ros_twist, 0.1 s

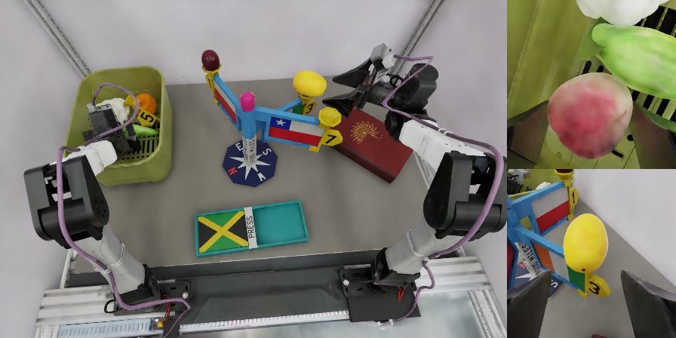R 468 -216 267, 49 87 1, 87 -49 0, 83. L 461 460 48, 58 43 -69, 42 -89 -20, 88. Camera -33 32 816, 45 -3 -89, -7 -100 -1

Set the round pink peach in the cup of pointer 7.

right_twist: {linear: {x: 0.000, y: 0.000, z: 0.000}, angular: {x: 0.00, y: 0.00, z: 0.00}}
right_gripper: {position: 0.083}
left_twist: {linear: {x: 0.000, y: 0.000, z: 0.000}, angular: {x: 0.00, y: 0.00, z: 0.00}}
left_gripper: {position: 0.089}
